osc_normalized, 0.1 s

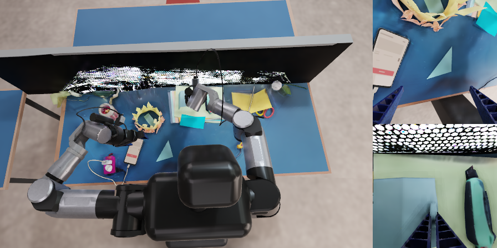R 554 -43 71, 45 0 -89, -1 -100 -1, 8. L 284 270 172, 8 -42 -90, 18 -89 43, 102. Camera 47 25 1209, 29 0 -96, -4 -100 -1

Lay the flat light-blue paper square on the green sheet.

[-0.003, -0.047, -0.054, -0.003, 0.004, 0.000, 1.00, 0.000, 0.000, 0.000, 0.000, 0.000, 0.000, -1.00]
